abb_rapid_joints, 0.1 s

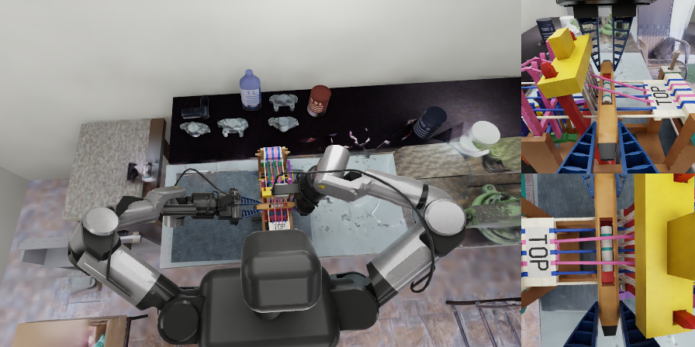R joints -115 -80 88 -120 59 -69 62, 304 -118 179, -1 27 -96, 100 1 -1, 19. L joints 70 144 51 -120 43 -40 58, 302 5 170, 1 -97 -26, -100 -2 1, 20. Camera 21 -1 1133, 39 -1 -92, -6 -100 -2
T_ROB_R: MoveAbsJ [-115.4,-80.0,88.4,-119.9,59.5,-69.3,62.4], vmax, fine, tool0;
T_ROB_R: g_MoveTo 19.4;
T_ROB_L: MoveAbsJ [70.2,144.2,51.2,-119.6,43.2,-39.9,57.6], vmax, fine, tool0;
T_ROB_L: g_MoveTo 19.8;

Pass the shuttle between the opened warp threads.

T_ROB_R: g_MoveTo 32.4;
T_ROB_L: MoveAbsJ [70.0,144.2,51.1,-119.6,43.2,-39.9,57.5], vmax, fine, tool0;
T_ROB_L: g_MoveTo 0.0;
